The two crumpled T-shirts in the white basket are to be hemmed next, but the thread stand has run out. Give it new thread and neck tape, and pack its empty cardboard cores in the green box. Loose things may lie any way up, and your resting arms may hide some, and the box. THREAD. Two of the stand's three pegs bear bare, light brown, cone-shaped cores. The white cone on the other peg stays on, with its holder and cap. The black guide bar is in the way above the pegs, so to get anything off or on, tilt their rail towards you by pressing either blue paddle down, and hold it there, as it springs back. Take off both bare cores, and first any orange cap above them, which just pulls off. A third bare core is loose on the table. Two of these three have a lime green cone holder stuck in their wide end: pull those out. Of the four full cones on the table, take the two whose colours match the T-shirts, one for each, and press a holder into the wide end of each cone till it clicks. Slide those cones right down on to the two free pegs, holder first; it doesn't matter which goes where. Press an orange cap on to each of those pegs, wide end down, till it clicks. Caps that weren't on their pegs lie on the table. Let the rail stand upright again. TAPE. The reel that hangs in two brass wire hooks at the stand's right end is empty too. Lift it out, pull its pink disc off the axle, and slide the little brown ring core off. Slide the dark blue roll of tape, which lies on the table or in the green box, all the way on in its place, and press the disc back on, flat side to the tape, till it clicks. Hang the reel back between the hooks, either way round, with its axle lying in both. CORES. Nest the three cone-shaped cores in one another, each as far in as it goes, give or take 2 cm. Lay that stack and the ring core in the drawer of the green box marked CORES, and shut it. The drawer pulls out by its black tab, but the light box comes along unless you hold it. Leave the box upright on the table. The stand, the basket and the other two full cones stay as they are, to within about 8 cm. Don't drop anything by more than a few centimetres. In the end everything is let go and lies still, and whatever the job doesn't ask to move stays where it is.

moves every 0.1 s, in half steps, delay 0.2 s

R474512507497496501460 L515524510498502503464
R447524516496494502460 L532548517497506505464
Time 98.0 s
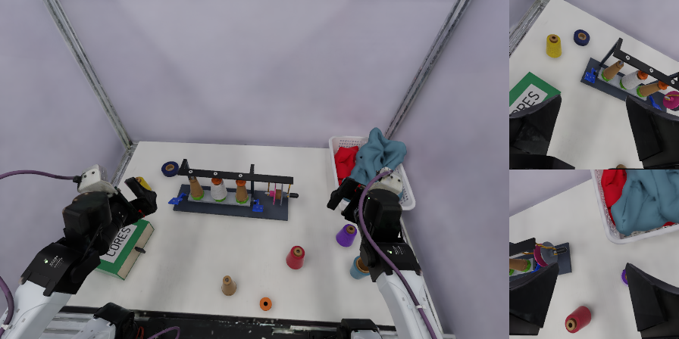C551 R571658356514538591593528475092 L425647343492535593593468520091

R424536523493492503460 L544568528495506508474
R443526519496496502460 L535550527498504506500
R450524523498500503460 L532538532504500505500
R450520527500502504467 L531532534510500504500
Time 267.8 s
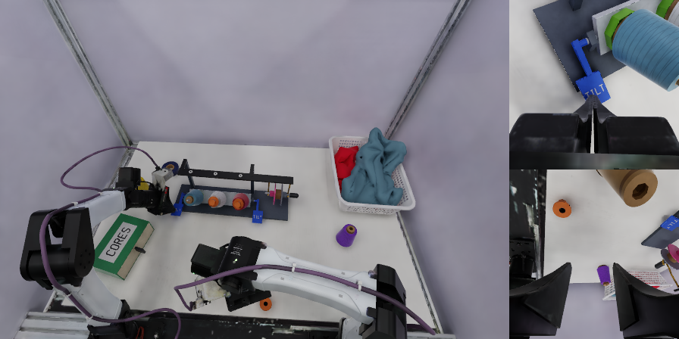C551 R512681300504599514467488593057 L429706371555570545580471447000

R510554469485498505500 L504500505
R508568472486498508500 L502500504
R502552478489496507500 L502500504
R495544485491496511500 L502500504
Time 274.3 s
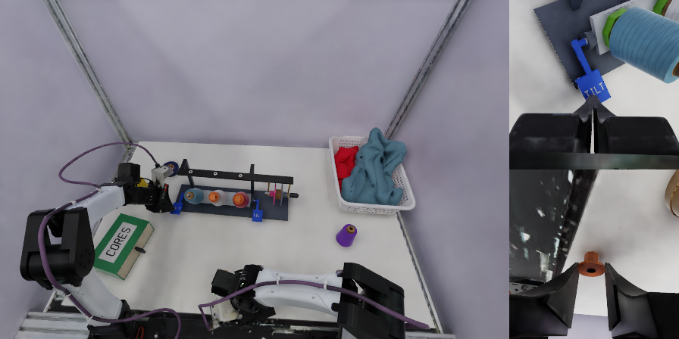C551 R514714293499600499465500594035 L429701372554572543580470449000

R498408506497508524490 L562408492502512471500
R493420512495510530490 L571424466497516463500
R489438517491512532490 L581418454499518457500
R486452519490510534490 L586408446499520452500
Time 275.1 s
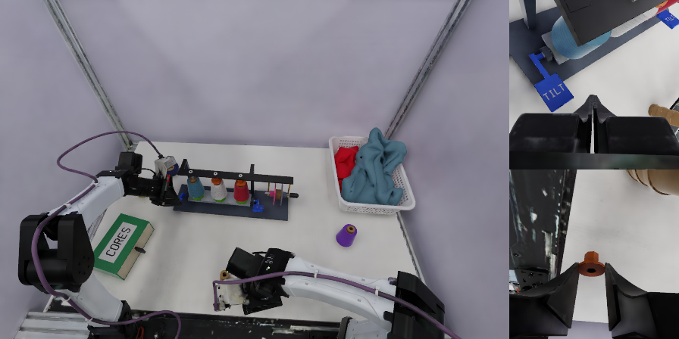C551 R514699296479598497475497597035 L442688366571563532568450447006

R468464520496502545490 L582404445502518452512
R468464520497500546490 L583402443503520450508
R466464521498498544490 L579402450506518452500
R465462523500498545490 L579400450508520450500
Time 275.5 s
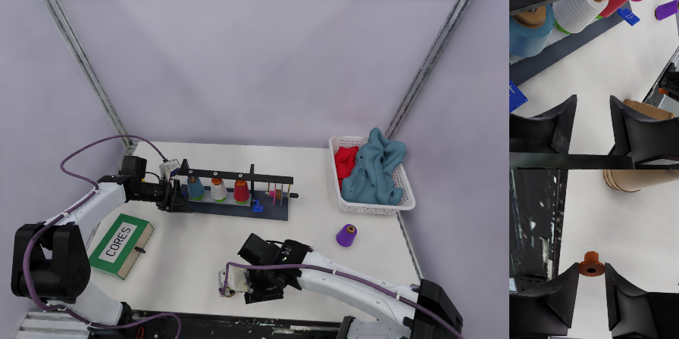C551 R511695300462593497480495598035 L452682357582552524557436448048

R463458524502496549490 L580398449507520448500
R463460524503494547490 L573400451508520450500
R462456526507492549490 L575398448508520450500
R460452527509490550490 L574396447509522449500
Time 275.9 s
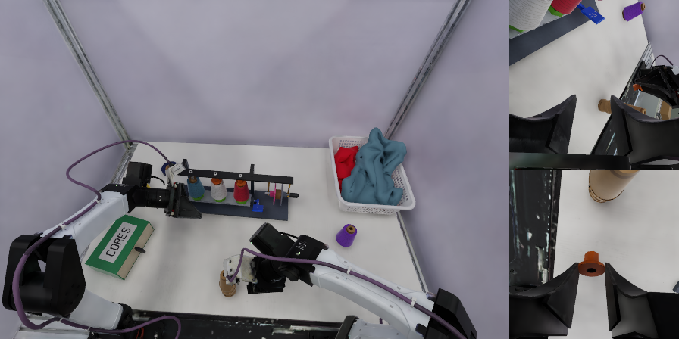C551 R509692304447585498484493598035 L462677349590539518543424450048

R461452525510490549490 L568398448509522451500
R461448528511490550490 L569394447510522450500
R459446528513490551490 L567392445510522450500
R461446528512490548490 L563394445511522453500
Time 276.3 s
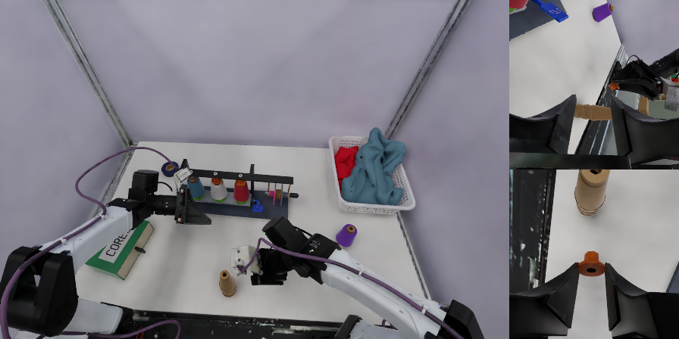C551 R506688308433574499486488598035 L471672341596524512527416453048

R459440531514490553490 L542404460516518463500
R456434536518488558490 L521412478520514472500
R457428539519488564490 L506426487523510479500
R456422541521488568490 L502442485521510485500
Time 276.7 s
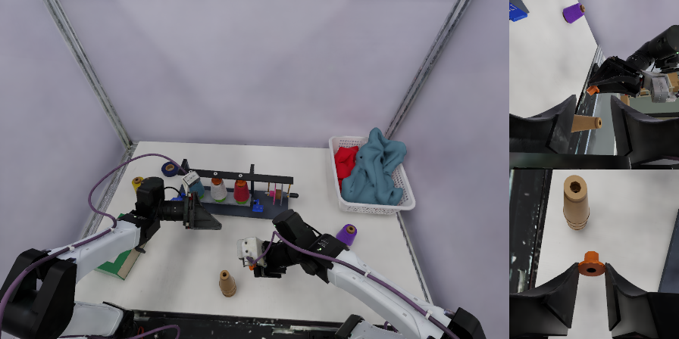C551 R503685313421561502489482598035 L479666336599510508512411456048

R455414542526486568490 L501452484521510489500
R455408542528484567490 L499456483520510491500
R453402544535482565490 L500460486520510491500
R456404543537482561490 L501470491516506493500
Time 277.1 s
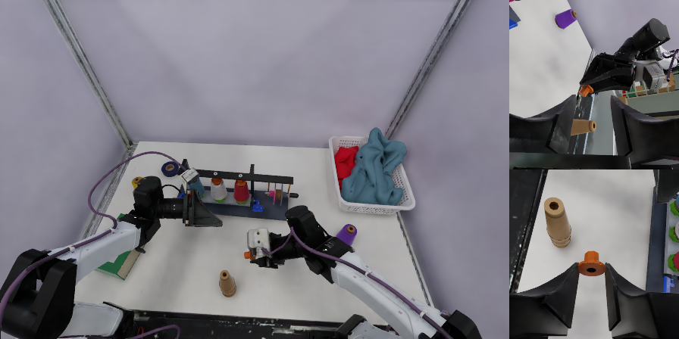C551 R498679320408539504493473596035 L480663336600506507508412454048

R466424528531484545490 L501484498509504496500
R472426525533484542490 L502494501
R477426521534484536490 L502496504
R481434523534486533490 L501498506
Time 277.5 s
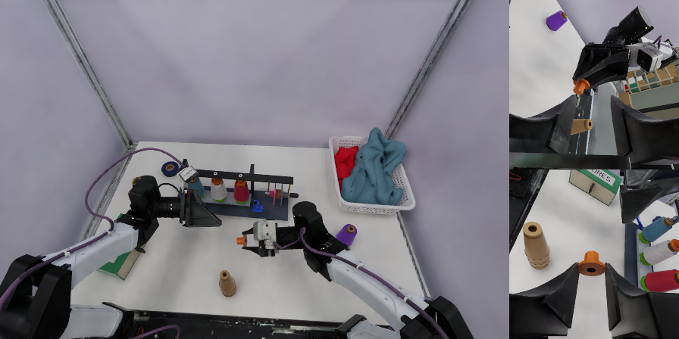C551 R493672326402518503496461592035 L480659334600503503504415448048

R486448515526490526490 L501498506
R489452510524490522490 L501498506
R493456507523492519490 L501498506
R494460510522492518490 L502498504
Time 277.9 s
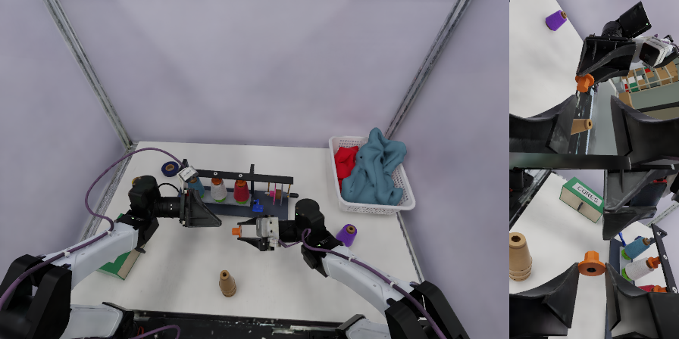C551 R490666330400507500497451587035 L480659334600502503504415448048

R495464511520494517490
R495464511518494516490 L501504503
R495464511518494516490 L501506503
R497466508518496513490 L501504503
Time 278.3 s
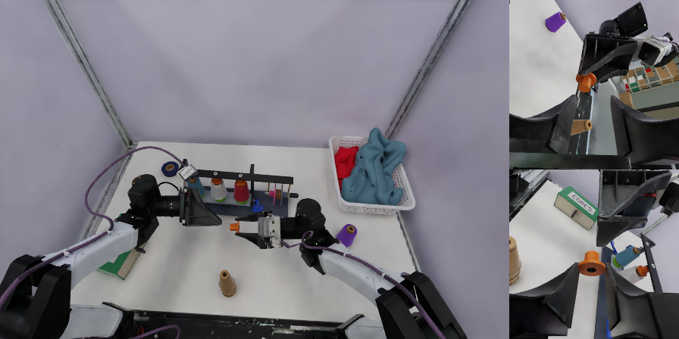C551 R489664332400501498498445583035 L480658335600502503504415447048

R500468504514496511490 L501504503
R499470502511498509490 L501504503
R502474501509498508490
R502480501506498506490
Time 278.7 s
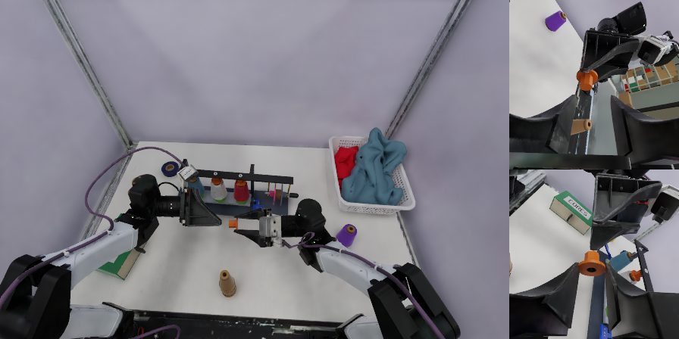C551 R488662333400497497499441581035 L480658335600503503504415448048

R502482501504498505490
R502486501
R500490500
R499492502
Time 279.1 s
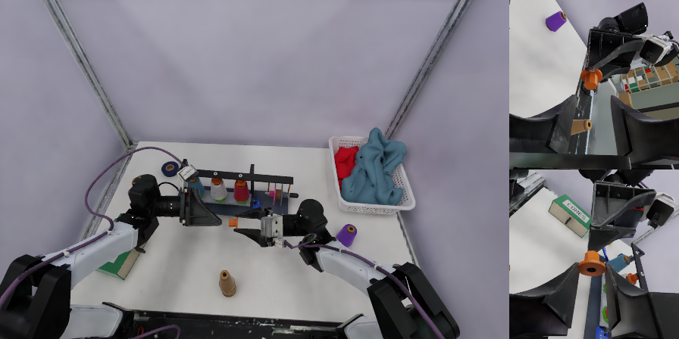C551 R488660333400495496499440580035 L480658335600503504504415448048

R499496502
hold
hold
hold
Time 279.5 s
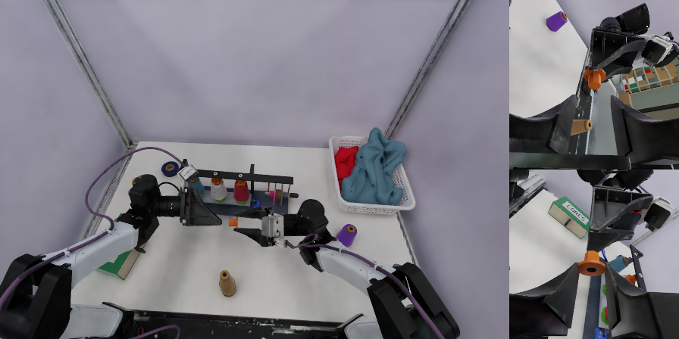C551 R488660333400494495500439579035 L480659335600503504504415448048

hold
hold
hold
R499496502
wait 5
L515500498
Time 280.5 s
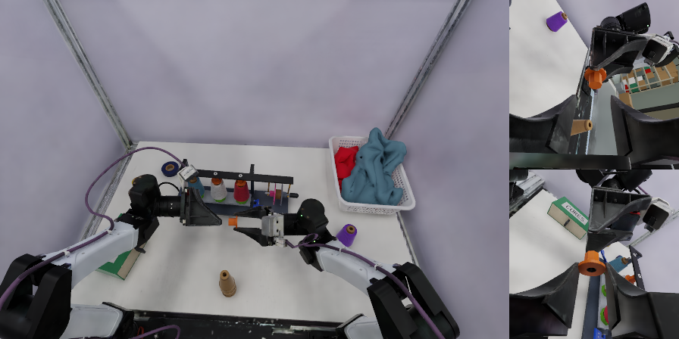C551 R488659333400494495500439579035 L480659335600503504504415448048

L527500498
L535500501
L526496504
L520492510504496498500
L516490508504494498500
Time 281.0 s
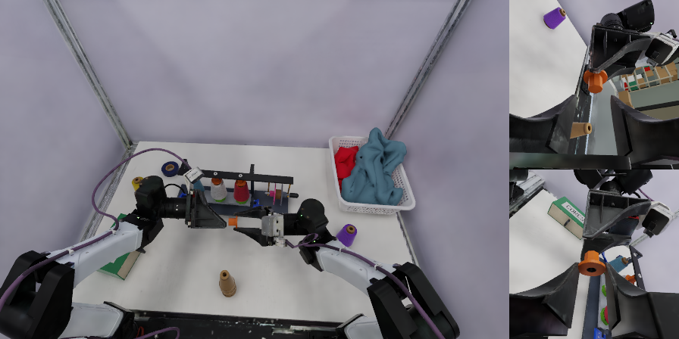C551 R488659333400494495500439579035 L484660334600504502504414449048

L519490507
L520490506
L519490507
L519490507
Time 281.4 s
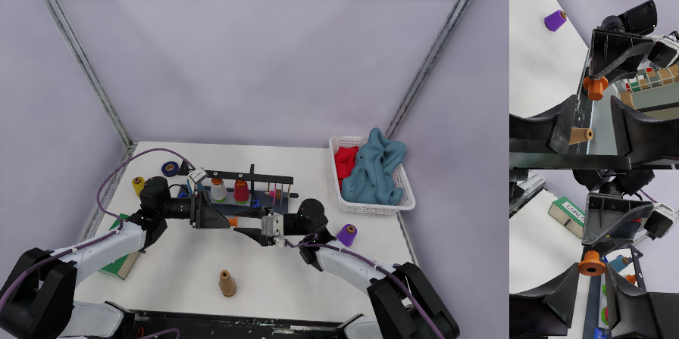C551 R488660333400495495499440580035 L487660334600504503505415448048

L514490509
L507490507
L503488507
L501488506
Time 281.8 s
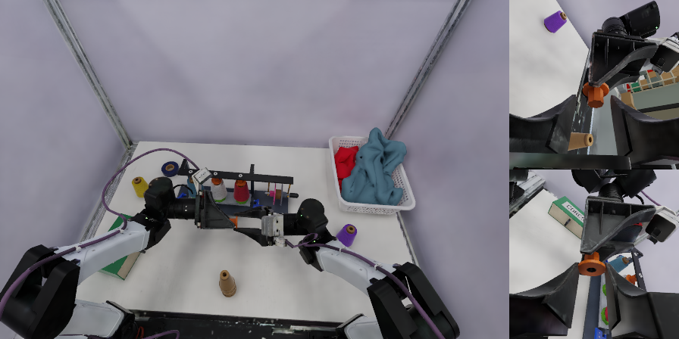C551 R488660333400495495499440580035 L489661334600504503505415448048

L501488506
L501488506
L501490503
L501494503
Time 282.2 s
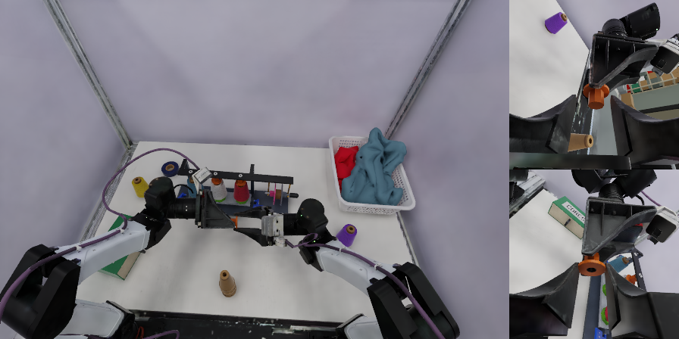C551 R488660333400495495499440580035 L489660334600504504505415448048

hold
hold
hold
hold
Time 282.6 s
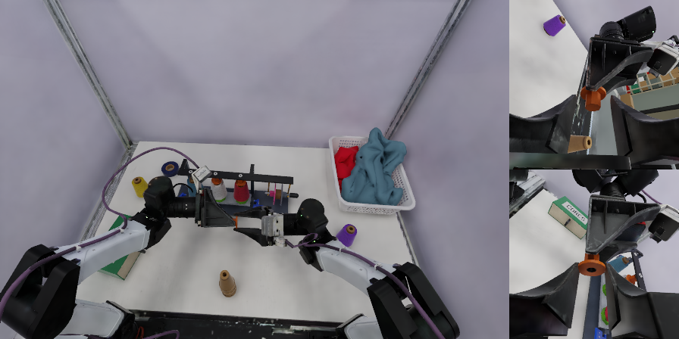C551 R488660333400495495499440580035 L489659335600503504505415447048

hold
L500502500500500500460
L500500500500500500460
L500500500500500500462
L498500499500502500480
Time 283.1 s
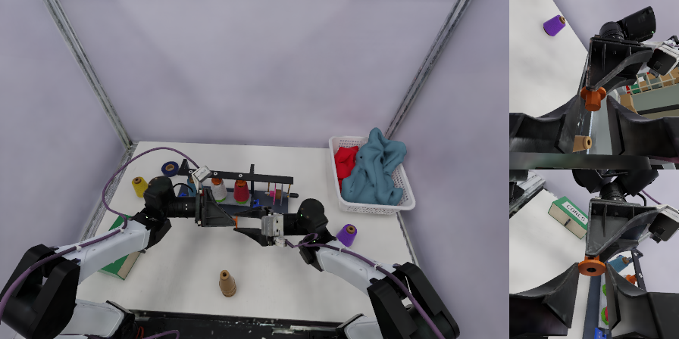C551 R488659333400494495500439579035 L489659335600503505505415447020

L498500499500502500480
L498500499500502500480
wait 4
R500502500500502500528
R502500501500500500528
R502500501500500500526
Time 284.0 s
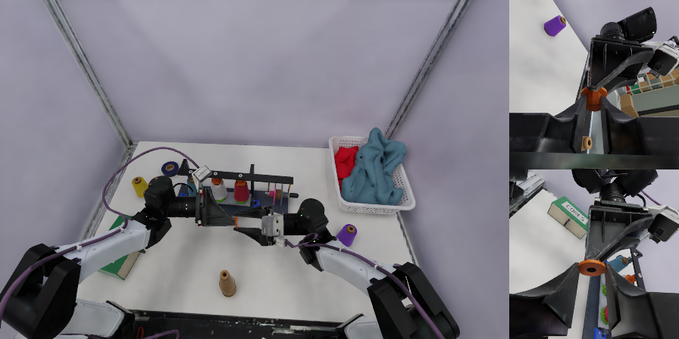C551 R488659333400494495500439579035 L489659335600503505505415448020

hold
hold
hold
hold
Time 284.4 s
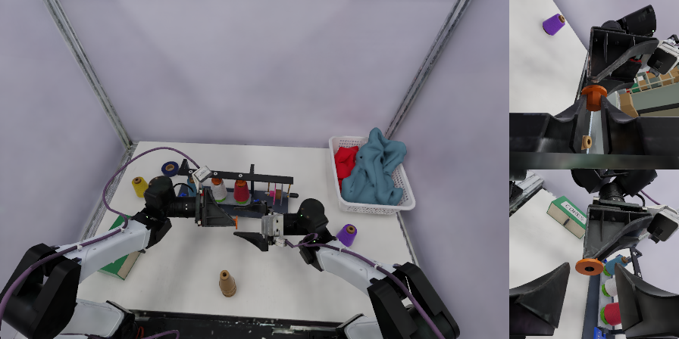C551 R488659333400494496500439579062 L489659335600503503504415448020

R527512510502504494500 L484506514500488512490
R552522523501510487500 L468514525500476523490
R551522520501508487500 L468512525500476523490
R537538531498514477500 L456516529502470530490
R518554539496516469500 L451526533501466536490
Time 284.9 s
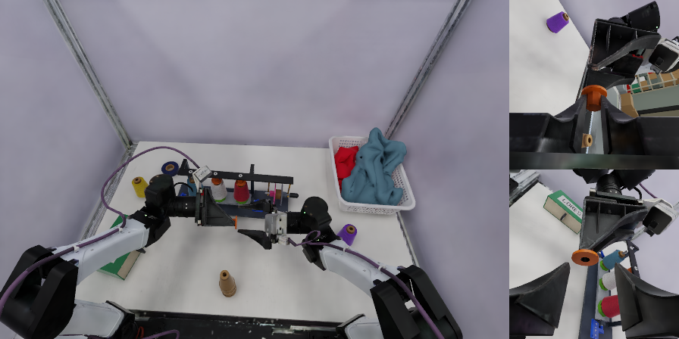C551 R494660338400497502503438578062 L487660336599509508511415449020

R514568556494524461500 L442536539498460544490
R518578568494530456500 L437540541498456548490
R520592569492534452460 L433542538499456551490
R521602572490536451460 L432546537498456553490
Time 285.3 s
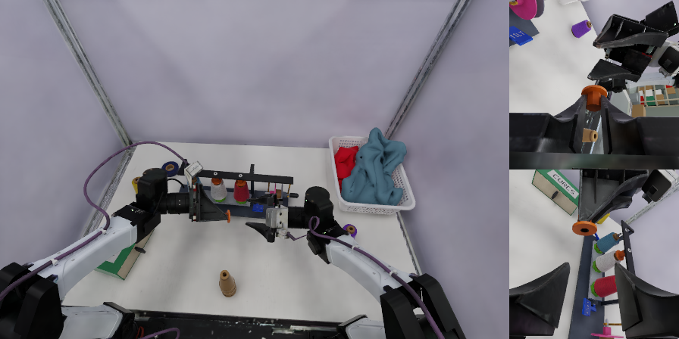C551 R497663345401510512503435576062 L481660341595523522532418451020

R525602573491536450460 L429546538498456553490
R524594572493536451476 L425546540498456553490
R520586569495534452481 L423542539499456554490
R520582569495534452495 L422538538502456553490
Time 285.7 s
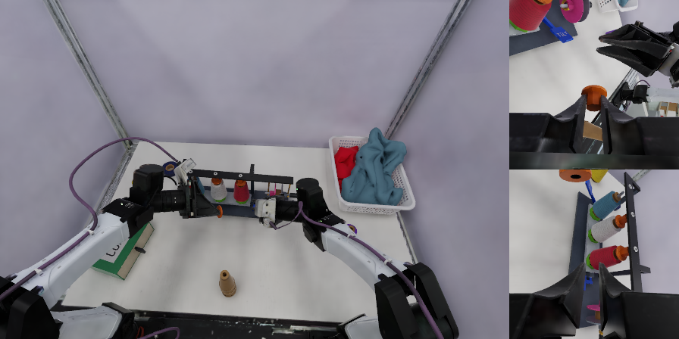C551 R501675358410531530504437577005 L474665346582543538557427461020

R521586565495534455500 L422536538502456553490
R520590558496532457500 L421536535502456553490
R514594530499522468500 L421534535499456554490
R507592507498512480500 L420534537499456554490
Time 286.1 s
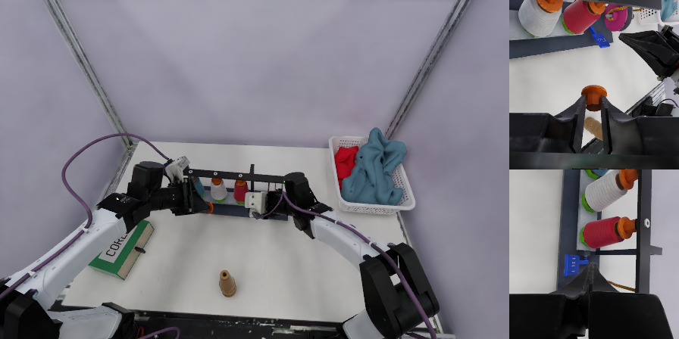C551 R505686369425550543504437578000 L465668351561559552578442474020

R498578485501506491500 L423536536498456556490
R494572468 L421540535498456556490
R487570464 L419538534498456556490
R484564469 L417534535499456554490
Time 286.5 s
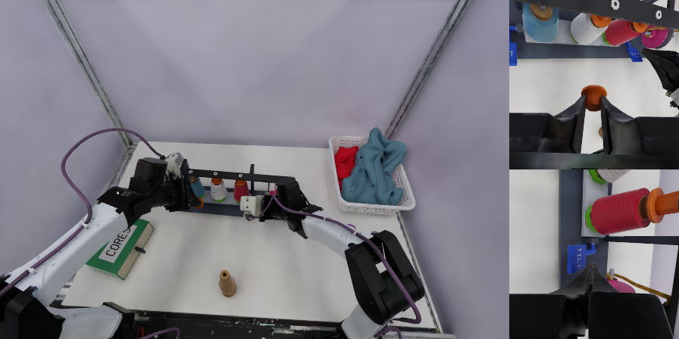C551 R508698369433557548503437578000 L455672357533571561593464492020

R487556473 L433522524501466540490
R487570468491496499500 L451514514501476529490
R490582463487494499500 L467504503501484517490
R491582461483494497500 L478500501501488510490
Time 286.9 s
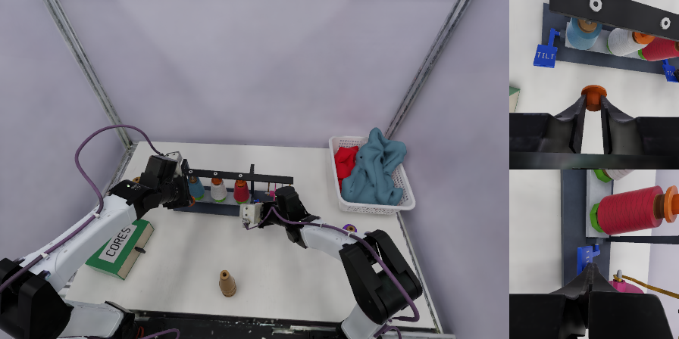C551 R507699370432552553505432573000 L449675361514576564598479503020

R494578456482494495500 L484508507500490507490
R495570455480494494500 L486514510500492507490
R497568453479494496500 L489518514501492506490
R495568452477494495500 L491514514502494504490
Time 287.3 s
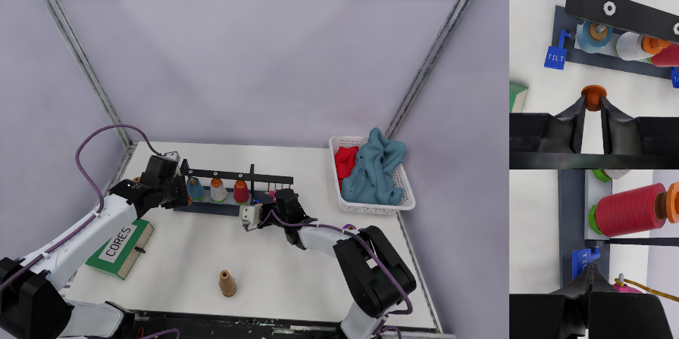C551 R506701371432550554505430571000 L447675361510576564598482506020

R495568452477494495500 L492512516503494502490
R497564453477494495500 L493512519503494502490
R498556458480496494500 L493516519503496502490
R498540466482496495500 L493518519
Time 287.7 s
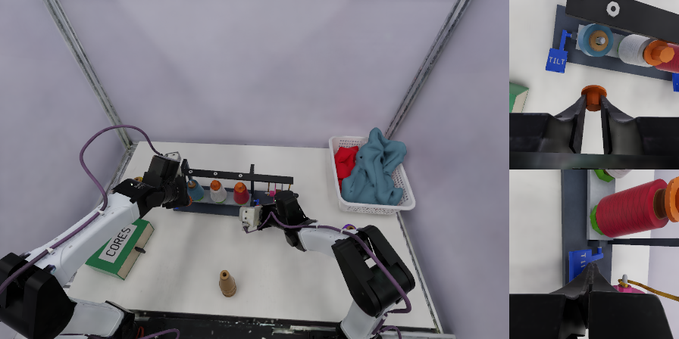C551 R506704370432551553504431572000 L448677362509576564598483506020

R500528474485498498500 L493512515
R502518485489500498500 L493510512
R505506496 L491510506
R504504498 L490510505
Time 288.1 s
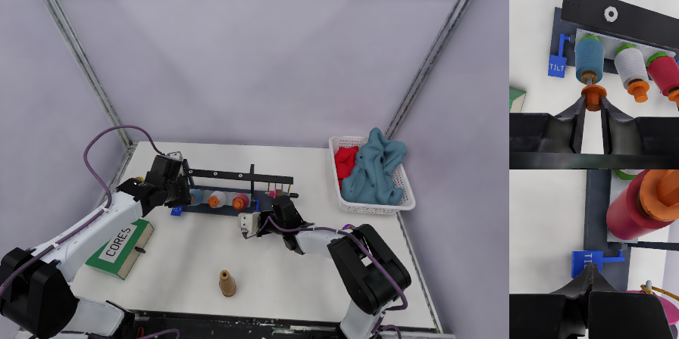C551 R505709365432555548502436577000 L448678364509576564598483506020

R503502499 L490512505
R503502499 L491512504
R504502500 L489512503
R504502500 L488512500
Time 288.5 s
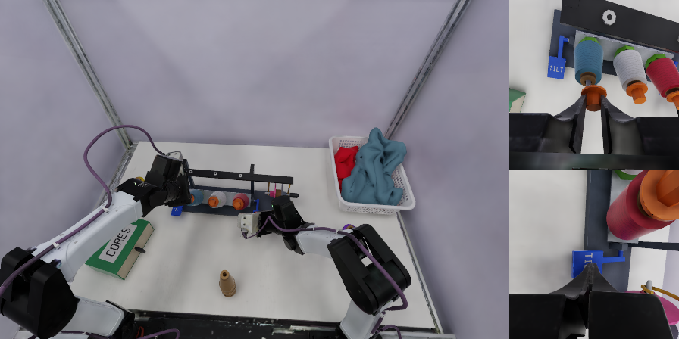C551 R505709365432555548502436577000 L448678364510575565598482506020

R503502499 L489512498
R503502499 L494506498
R504502500
R503502499
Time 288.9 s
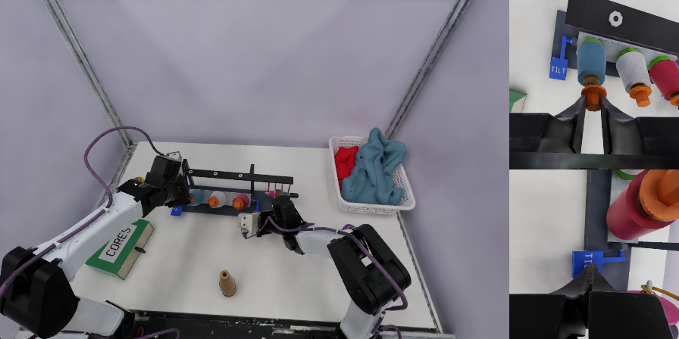C551 R505709365432555548502436577000 L447679365508575565598483507020

R503502499
R503502499 L499502497
R504502500 L496504495497498501490
R504502500 L496504495
R503502499 L497502498
R503502499 L497502498
R504502500
R504502500
R503502499
R503502499
R503502499
R504502500
R504502500
R503502499
R503502499
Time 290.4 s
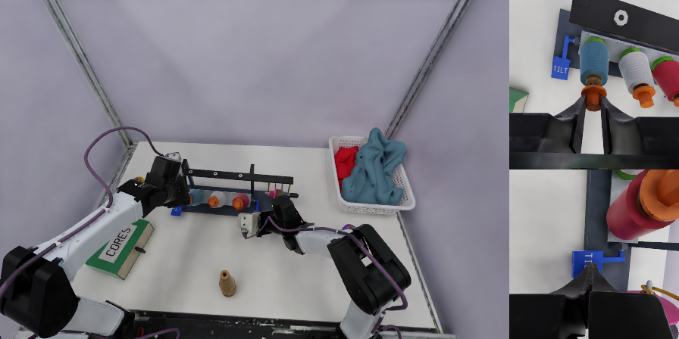C551 R505709365432555548502436577000 L446679364507576565598484508020

R504502500
R504502500
R503502499 L502496501
R503502499 L502502501
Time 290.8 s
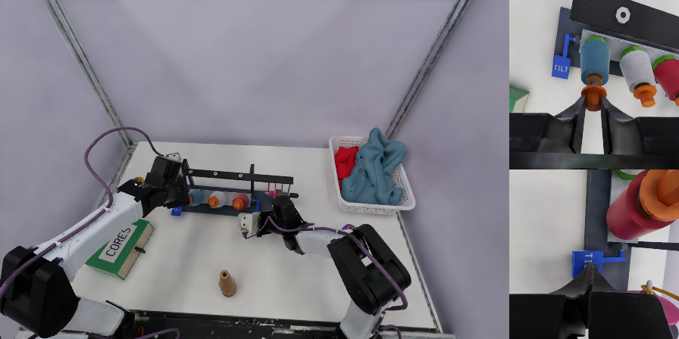C551 R505709365432555548502436577000 L446680364507577564598484508020

R503502499 L503508502497500501490
R503502499 L502514504
R503502499 L502520504494500501490
R504502500 L501512503
R504502500 L500510500
R503502499 L499508497
R503502499 L501504498
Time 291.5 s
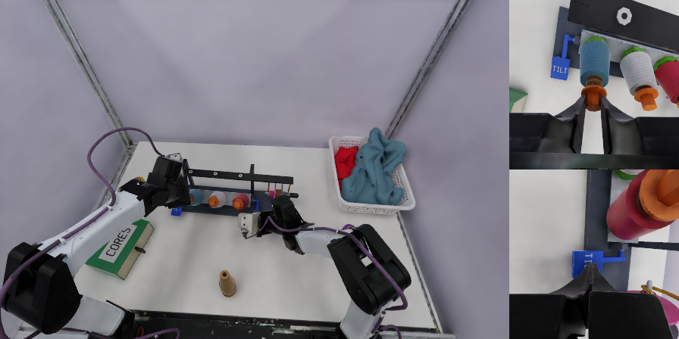C551 R505709365432555548502436577000 L447681365507577564598485509020

R504502500 L500500500497500501490
R504502500 L501498503
R503502499 L502494504500500500490
R503502499 L502492504
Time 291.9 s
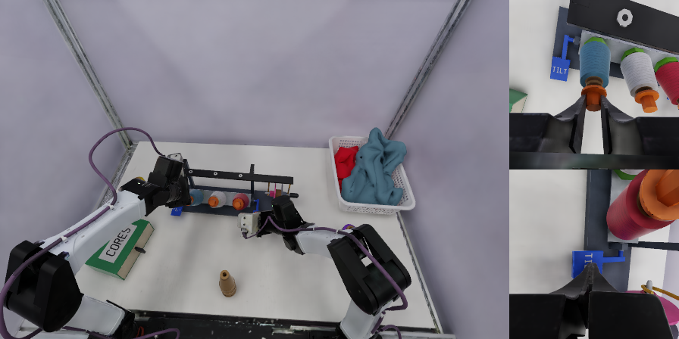C551 R505709365432555548502436577000 L447682365506577563598485509020

R503502499 L501492503
R504502500 L501490503
R504502500 L501490503
R503502499 L502490501
R503502499 L502490501
R503502499 L501492503
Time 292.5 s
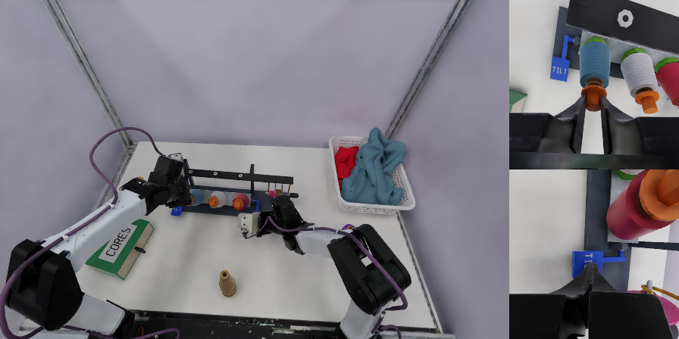C551 R505709365432555548502436577000 L447682366506578563598485509020

R504502500 L502494504
R503502499 L502494504
R504502500 L502496504
R504502500 L502496504
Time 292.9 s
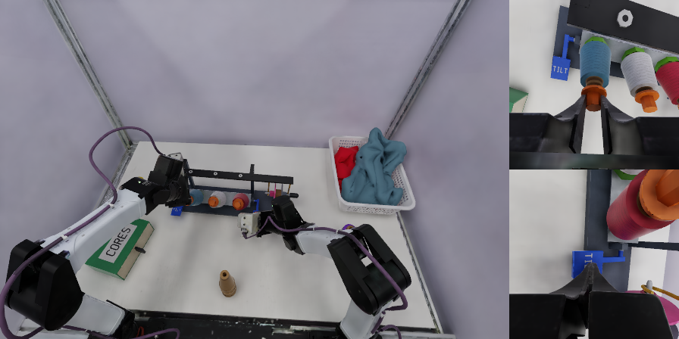C551 R505709365432555548502436577000 L447681365506578562598485509020

R503502499 L502496504
R503502499 L502496504
R503502499 L502496504
R504502500 L502496504
R504502500 L502496504
R503502499 L502496504
R503502499 L502496504
R504502500 L502496504
R504502500 L502498504
R503502499 L501498503
R503502499 L501496503
R504502500 L501498503
R503502499 L501498503
R503502499 L501498503
R504502500 L501502506
R504502500 L501506510500500500490
R503502499 L501510513
R504502500 L502512515497500501490
R504502500 L499520516496500502490
R504502500 L496522514496498502490
R503502499 L494524513
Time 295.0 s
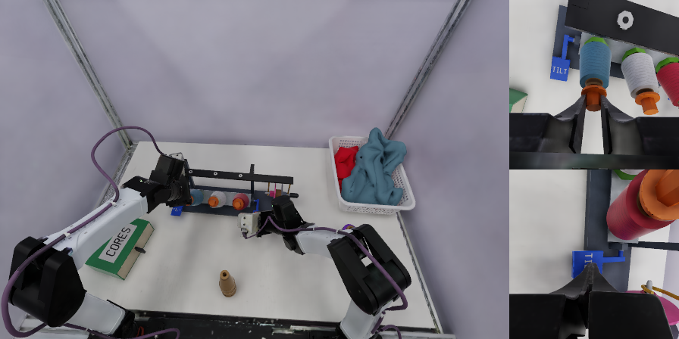C551 R505709365432555548502436577000 L447683366505579561599486509020

R504502500 L494528513
R504502500 L494528513
R504502500 L494526513
R503502499 L494526513
R503502499 L494526513
R504502500 L494526513
R504502500 L494526513
R504502500 L494528513
R503502499 L495520508
R503502499 L497512505
R503502499 L500506504500500500490
R504502500 L501500503503502499490
R504502500
R504502500
R503502499
R504502500
R504502500
R504502500
R503502499
R503502499
R504502500 L501500503501500498516
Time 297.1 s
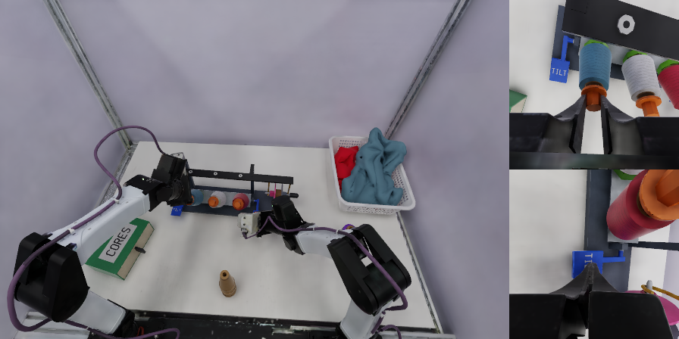C551 R505709365432555548502436577000 L447683367505579561599486509020

R504502500 L501500503501500498516
R503502499 L501500503501500498515
R504502500 L499508490
R504502500 L498514480491500504500
